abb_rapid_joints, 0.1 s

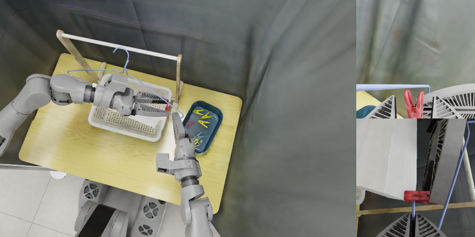R joints -99 -52 29 -137 -23 2 21, 497 -224 367, 84 44 -32, 38 -5 92, 3. L joints 16 28 34 -106 -67 56 -16, 512 -179 393, 19 -92 -33, -83 -33 45, 48. Camera 299 -293 1247, 21 6 -97, 29 -96 0
T_ROB_R: MoveAbsJ [-98.6,-51.5,29.0,-136.9,-22.9,1.8,21.3], vmax, fine, tool0;
T_ROB_R: g_MoveTo 3.3;
T_ROB_L: MoveAbsJ [16.2,28.0,33.6,-106.1,-66.9,56.1,-16.3], vmax, fine, tool0;
T_ROB_L: g_MoveTo 47.8;

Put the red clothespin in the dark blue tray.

T_ROB_R: g_MoveTo 0.0;
T_ROB_L: MoveAbsJ [15.7,27.0,34.3,-105.3,-66.3,55.7,-16.1], vmax, fine, tool0;
T_ROB_L: g_MoveTo 46.3;
